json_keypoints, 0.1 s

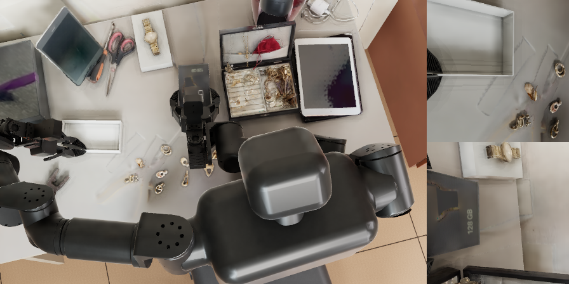R 439 73 49, 86 -20 -47, -23 -97 0, 86. L 370 428 23, -19 -58 -79, -95 31 0, 2. Camera -98 178 1497, 25 -8 -97, -29 -96 0
{"right": {"points": [335.7, 96.6, 104.7, 451.2, 124.5, 49.0, 427.1, 20.9, 48.6]}, "left": {"points": [393.1, 497.9, 117.9, 359.4, 431.2, 23.4, 380.3, 424.4, 23.3]}}

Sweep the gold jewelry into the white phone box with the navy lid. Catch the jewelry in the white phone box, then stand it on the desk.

{"right": {"points": [336.0, 96.7, 104.9, 446.9, 104.8, 49.1, 431.9, 40.6, 48.9]}, "left": {"points": [392.7, 497.9, 117.7, 359.9, 430.9, 23.1, 378.9, 424.7, 23.1]}}
